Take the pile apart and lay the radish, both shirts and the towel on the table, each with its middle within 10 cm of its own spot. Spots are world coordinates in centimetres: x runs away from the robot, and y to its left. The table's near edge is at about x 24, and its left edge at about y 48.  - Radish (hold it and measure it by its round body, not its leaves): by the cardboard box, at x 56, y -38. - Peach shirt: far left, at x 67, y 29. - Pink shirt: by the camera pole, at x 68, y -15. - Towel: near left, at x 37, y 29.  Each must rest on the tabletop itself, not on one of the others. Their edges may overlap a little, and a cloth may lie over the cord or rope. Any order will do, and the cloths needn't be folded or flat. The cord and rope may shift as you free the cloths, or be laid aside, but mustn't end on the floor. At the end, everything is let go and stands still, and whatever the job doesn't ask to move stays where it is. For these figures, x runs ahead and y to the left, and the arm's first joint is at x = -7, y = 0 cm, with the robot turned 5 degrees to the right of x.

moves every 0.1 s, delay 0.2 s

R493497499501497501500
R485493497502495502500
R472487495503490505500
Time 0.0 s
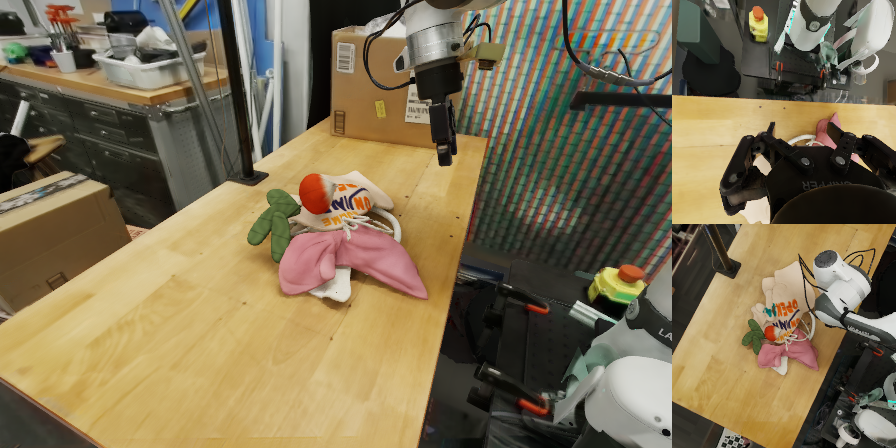C536 R554568386523592469454482413084e623462332

R462481494504486507500
R464481495504486506500
R461480495504486507500
R459480496504485507500
R460481497504485507500
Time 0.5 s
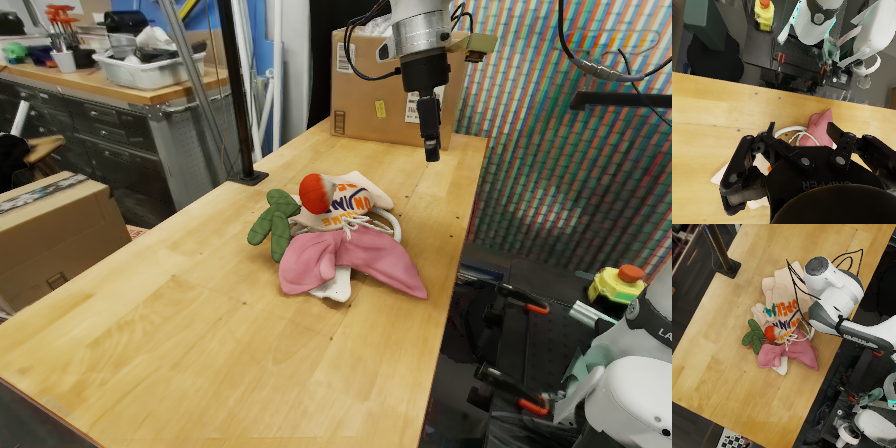C536 R545564383521594475466483408084e622462331

R457481497504484507500
R455481497505483507500
R458483498505484506500
R456485497505483507500
R454487498505483507500
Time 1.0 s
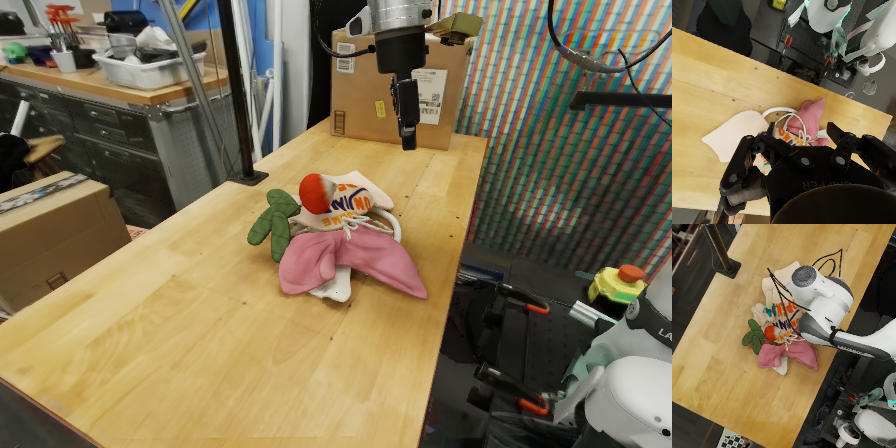C536 R531557380516597483484486402084e620463330

R457490499505484506500
R455493499506483506500
R453496499506483506500
R456497499506484506500
R459499500505485505500
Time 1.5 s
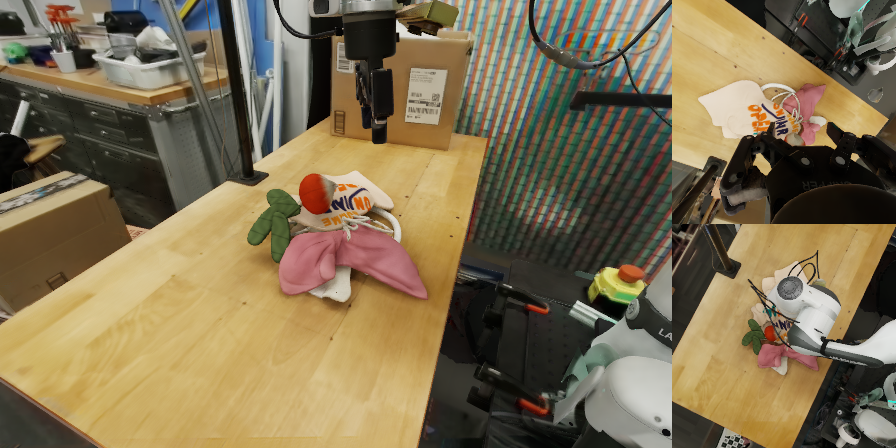C536 R515553376509599490504490401084e616463331

R464500501505487504500
R469501502504489504500
R473501503504490503500
R478500503504491503500
R483499504503493502500
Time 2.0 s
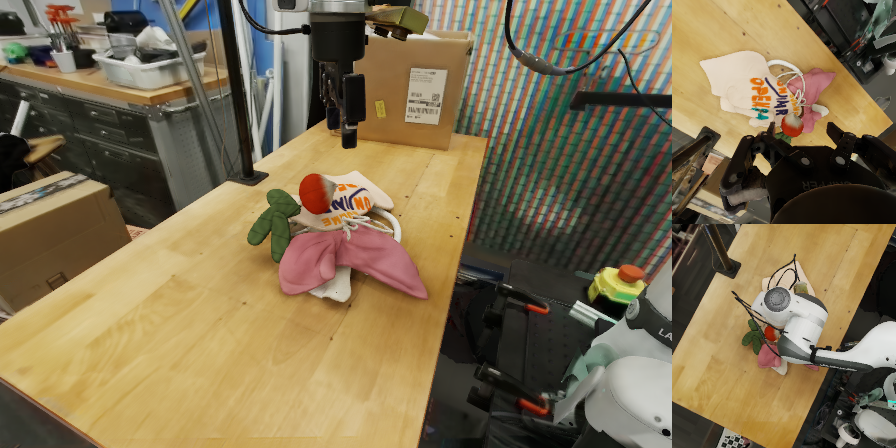C536 R503554374504600495520495402084e611464332

R485498503503494502500
R486498503503495502500
R486499503503495502500
R486499503503495501500
R486500503503495501500
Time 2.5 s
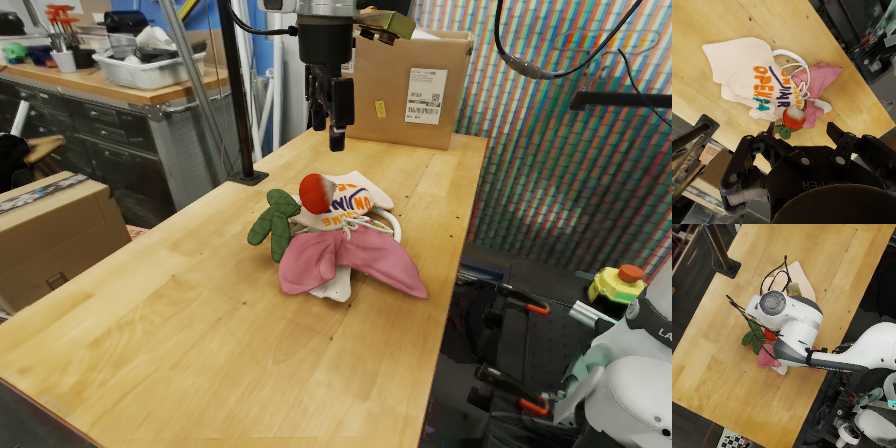C536 R498554373501600497526497404084e608465332

R488499504503496501500
R491499504502497501500
R494498505502498501500
R495498505
R495497505
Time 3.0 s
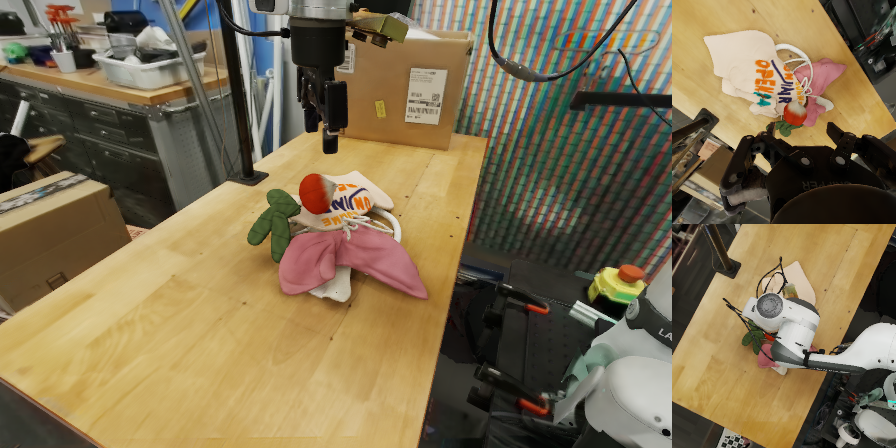C536 R495555373500600498529498404084e607465333

R496498504
R496498504
R497499503
R498500501
hold
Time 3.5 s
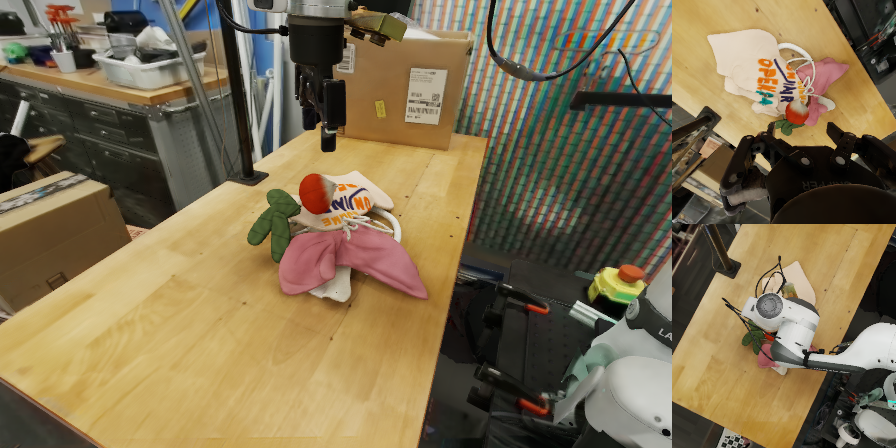C536 R494554373500600500530500405084e606465333

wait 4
R501508499
R501516498
R502531497
R504543496
R505538496
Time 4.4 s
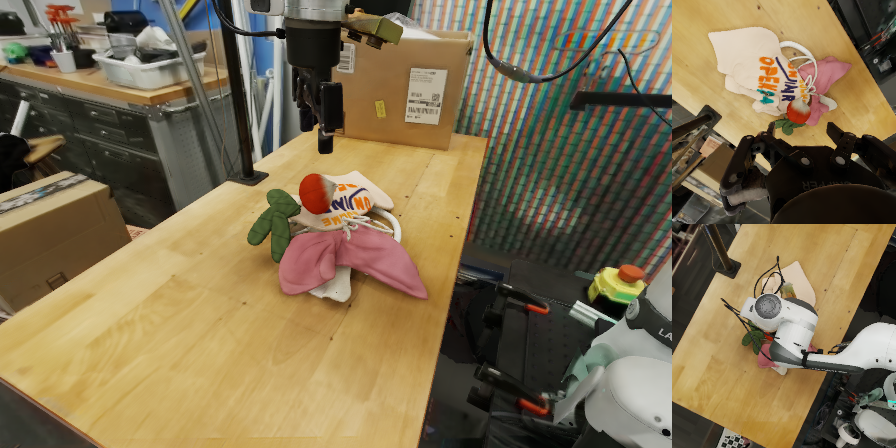C536 R493556374499600500531500405084e605466333

R506540497
R505541498
R505532498
R506529498
R505525498
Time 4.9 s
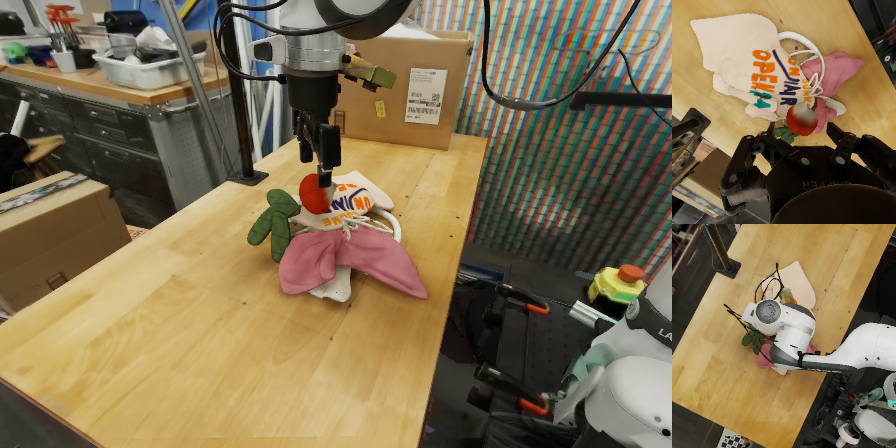C536 R493570373500600500531500405084e602467334

R505516499500501500460
R505510499500501500460
R505504499500501500460
R505502499500501500460
R505501499500501500460
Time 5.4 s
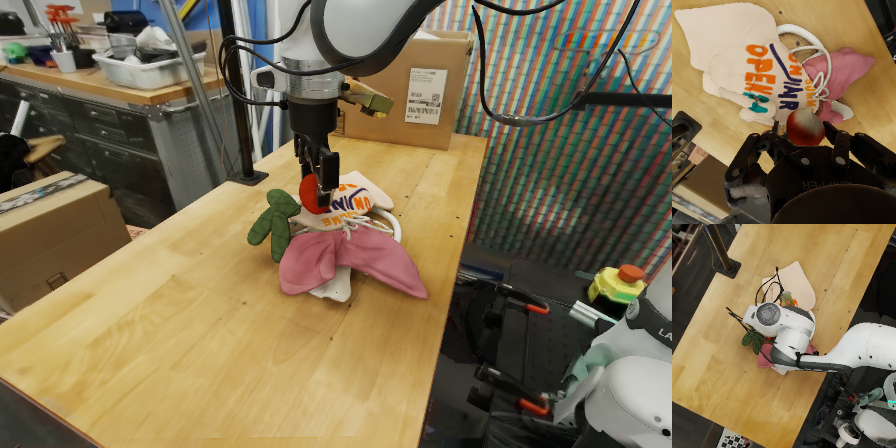C536 R493578373500600500531500405068e599468335

R505501499500501500460
R505501499500501500460
R505501499500501500460
R505502499500501500460
R505502499
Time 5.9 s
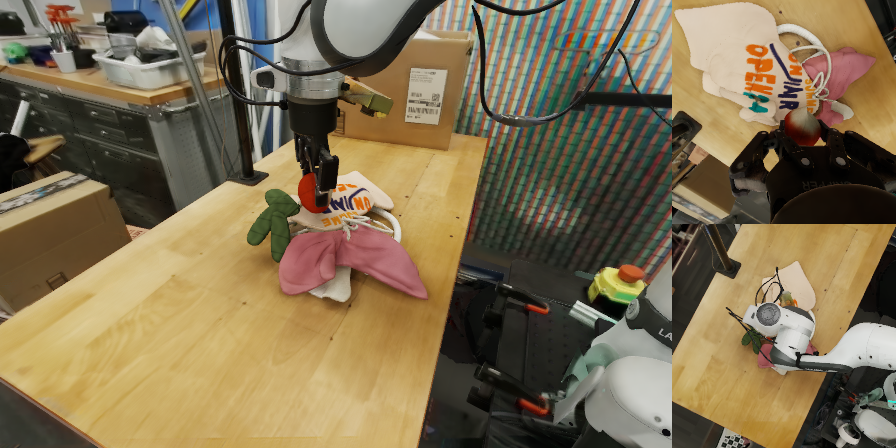C536 R493577373500600500531500405054e599468335

R505501499
R504501499
R504501500
R502493500
R502485500
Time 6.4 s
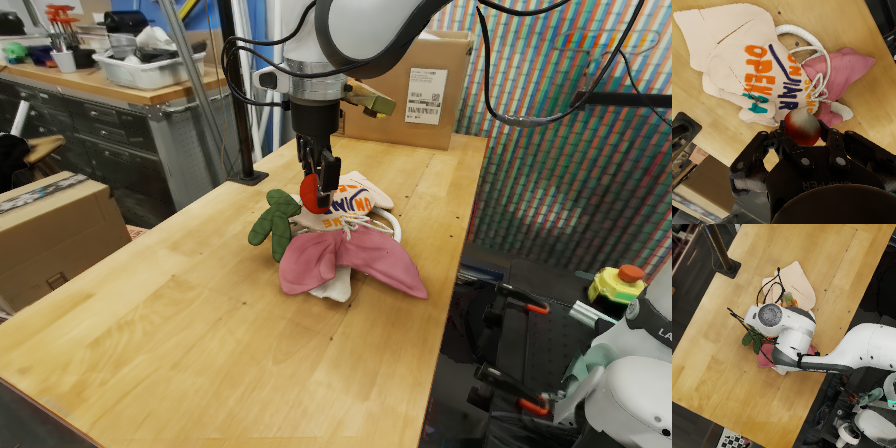C536 R494578373499600500531500405054e600468335

R502468503
R502452506
R504442515
R505438523
R504449524
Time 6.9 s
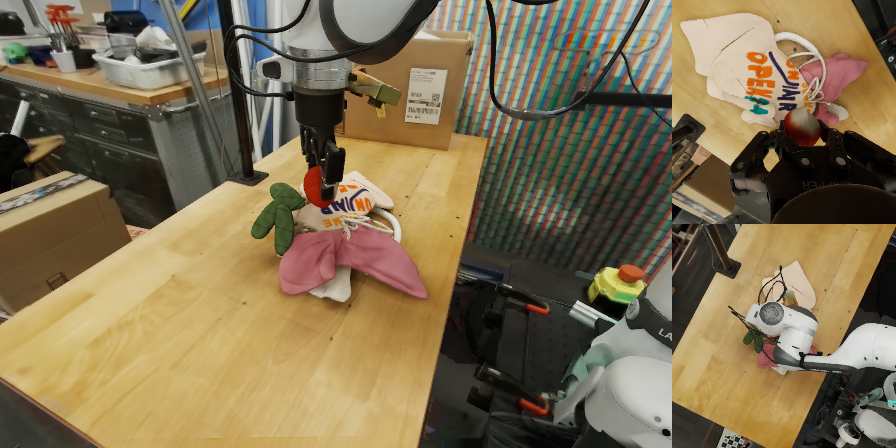C536 R496572373500600500530500405053e603467334

R502460522
R499475514499497499490
R495484507499497499490
R494489502499497499490
R493491501499497499490
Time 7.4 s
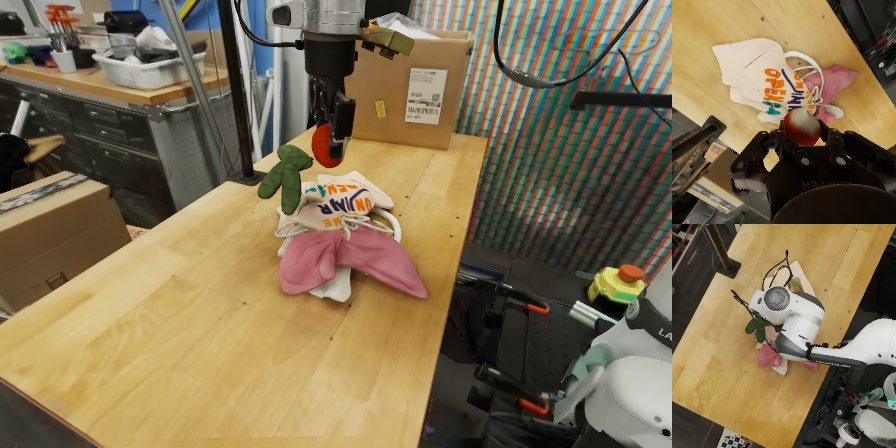C536 R499559381500600501528501404053e608465333

R493491501499497500490
R492491501499497500490
R492492501499497500490
R493495501
R494499500
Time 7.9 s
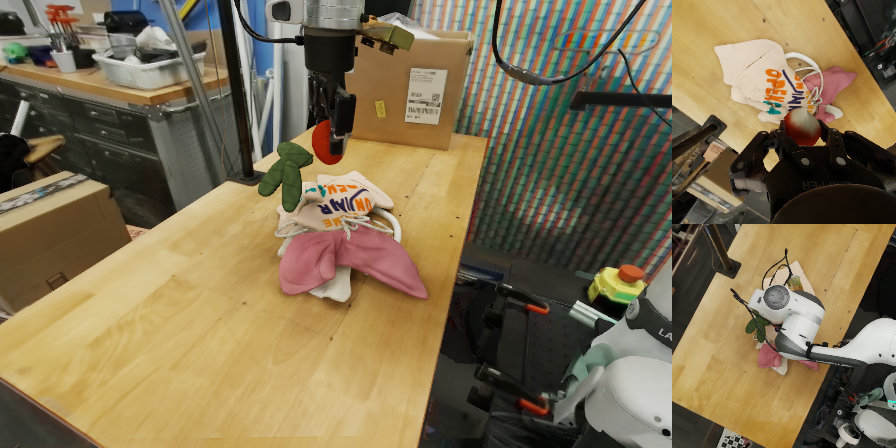C536 R499557381500600501529501404053e608465334

R496501499
R498502498
R499501498
R500500498
R501499498
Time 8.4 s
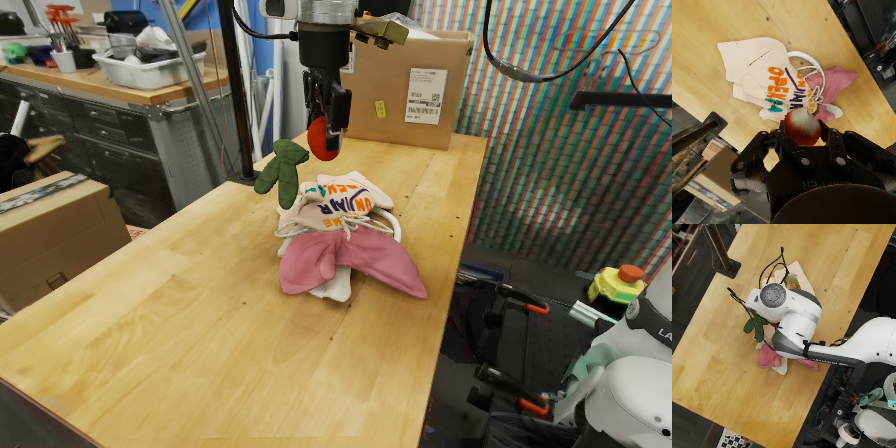C536 R497556381501600500531500405053e606466334

hold
hold
hold
hold
hold
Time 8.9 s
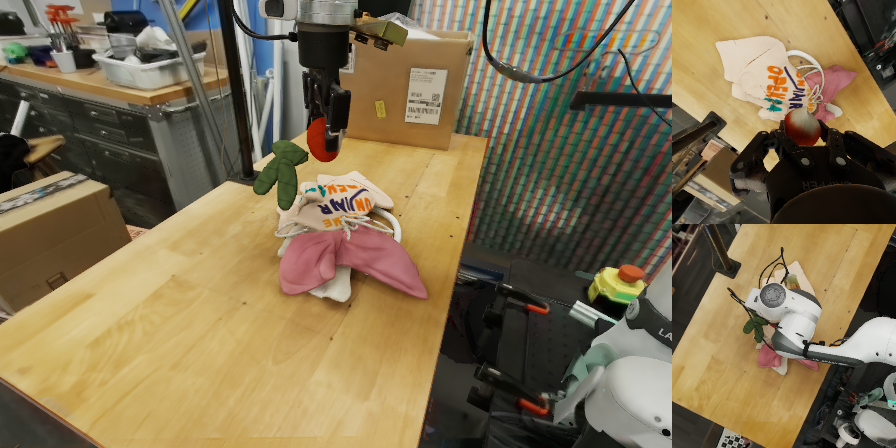C536 R497556381500600500531500405053e606466334

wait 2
R504499508501502500490
R507499516501505500490
R512500529500509500490
R516500539500512500490
R516500541500513500490
R515500543500515500490
R513501543501516500490
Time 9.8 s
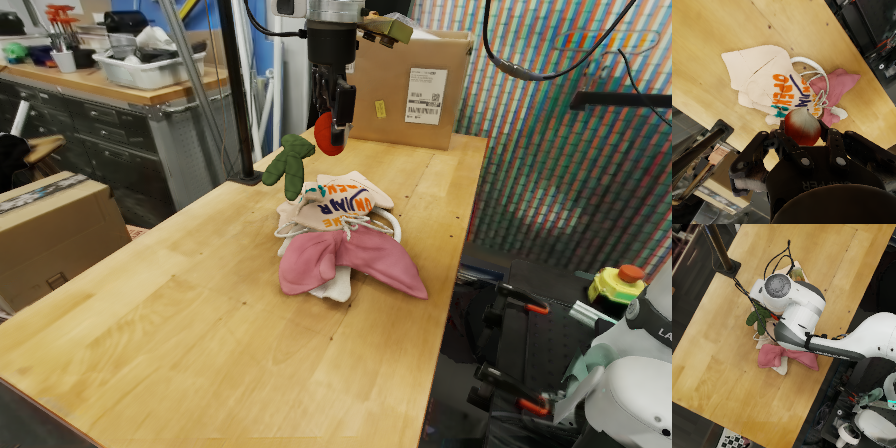C536 R501556389500600499525500403053e607466336

R513502544501516499490
R507503534500513499490
R507504536500513499490
R507505539500514499490
R509505544500516499490
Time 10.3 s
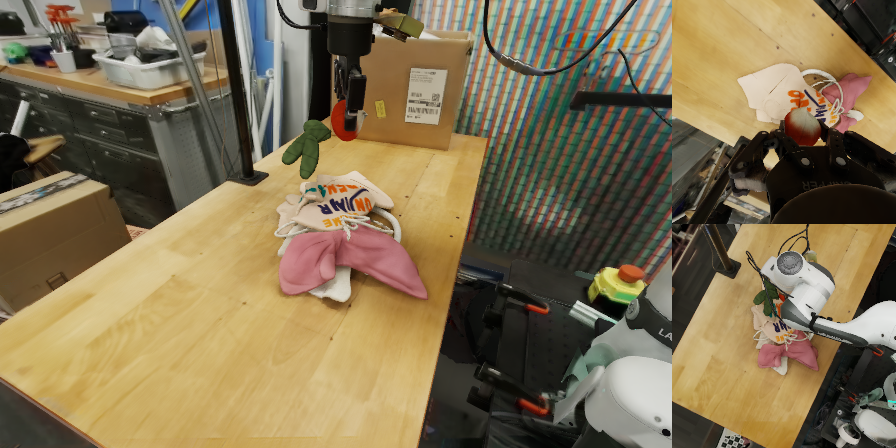C536 R508555405499600500508500400053e607466339

R507505536500513499490
R507506538500513499490
R508506540500514499490
R509507545500516498490
R507507537500513498490
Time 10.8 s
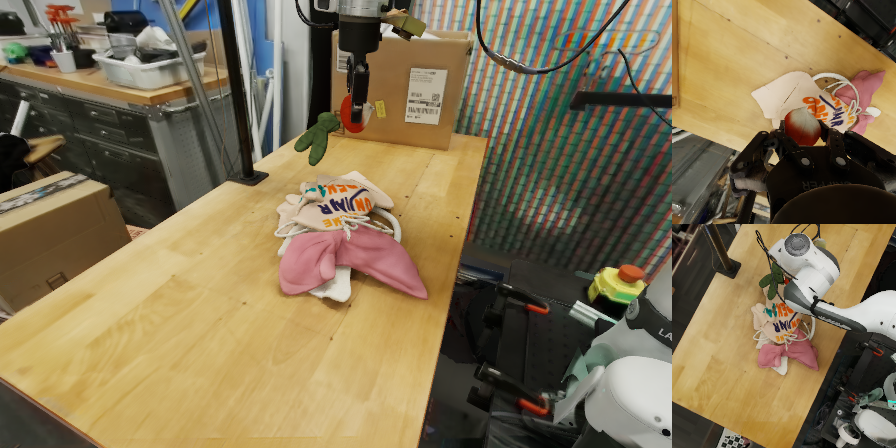C536 R512556417499600500495500400053e605467342

R507508538500513498490
R507509540500514499490
R509510545500516499490
R507509538500513499490
R507511539500513498490
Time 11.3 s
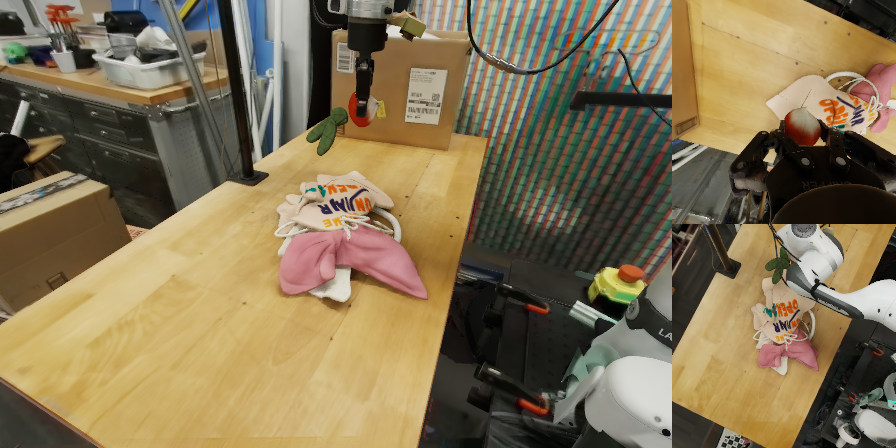C536 R517557431499600500481500402053e603470347

R507512541500514498490
R509513545500516498490
R506511538500513498490
R507513540500513498490
R507514542500514499490
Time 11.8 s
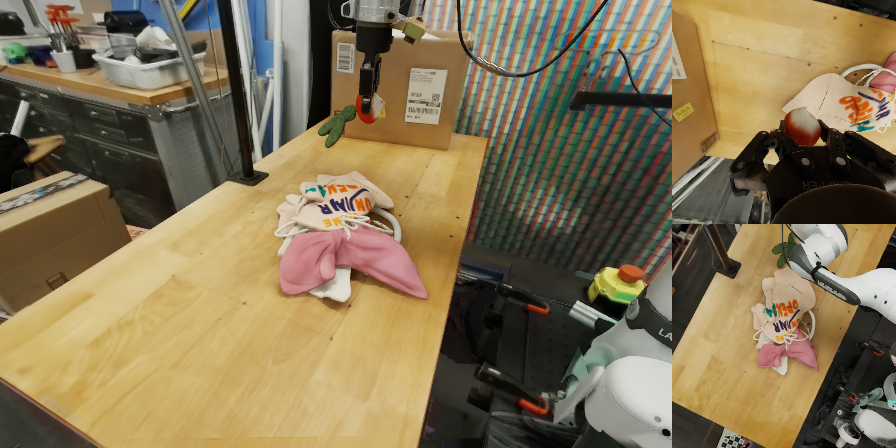C536 R522560444499600499467499406053e599473353

R509515546501515499490
R507513538501513498490
R507515539501513498490
R507517540500515498490
R509519545500516498490
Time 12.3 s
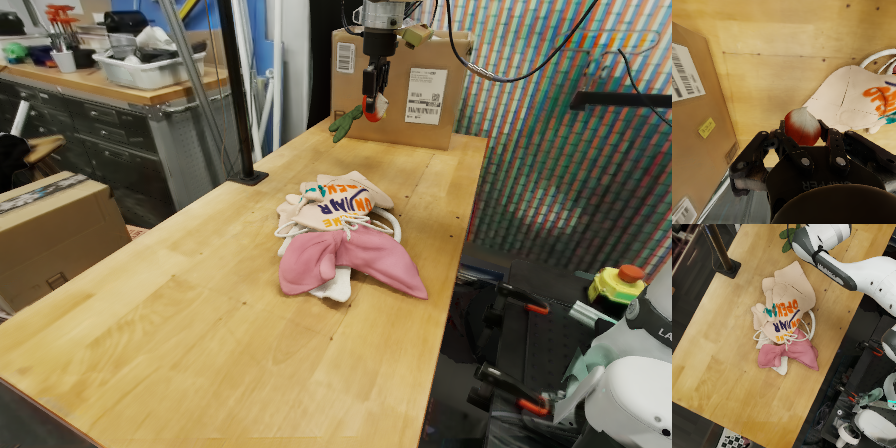C536 R527563458498600500454499411053e596478360

R507517538500513498490
R506524537501513498490
R505530535501513498490
R504534535501514498490
R503541532501511498490
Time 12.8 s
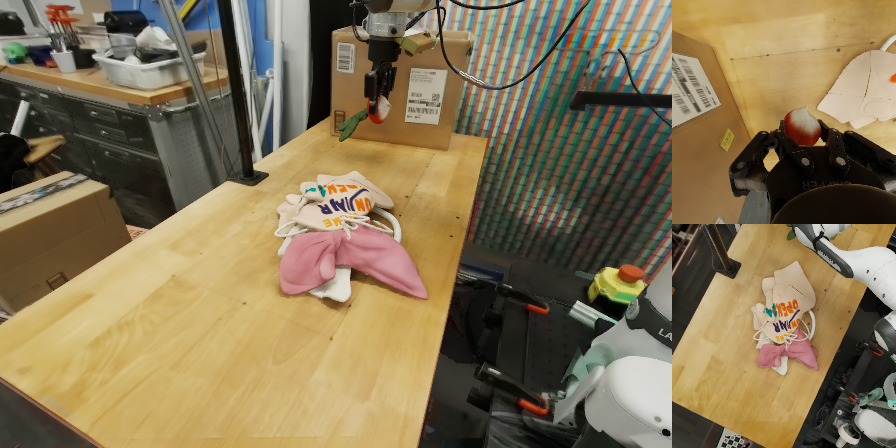C536 R531569470498600499441498419053e593484367

R502547529502507498490
R499545524502505498490
R497543519503503498490
R495537514503503499490
R495532511503502499490
